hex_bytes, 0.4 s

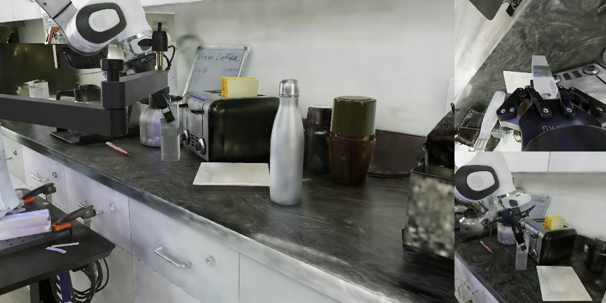R -150 182 1067, 36 93 2, -6 0 100, 47. Camera 332, 0 25 97, 100 0 0

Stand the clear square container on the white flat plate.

43C5BB9197ED809804ECF
